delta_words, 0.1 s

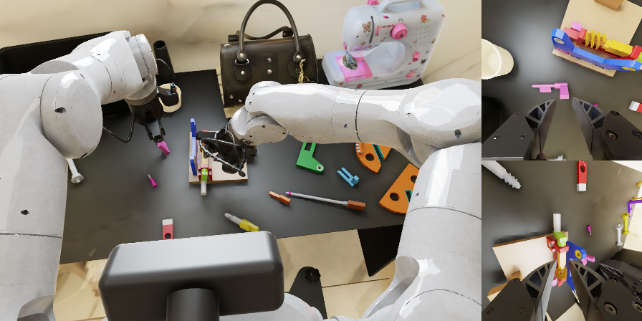R -71 764 473, -49 86 13, -87 -50 0, 22. L -215 770 533, 3 100 1, 41 -1 -91, 37. Camera 856, 0 86 51, 100 0 0

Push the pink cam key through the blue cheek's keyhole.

R right 0 tipaway 0 close 1 L left 1 down 3 near 1 tipaway 0 open 1
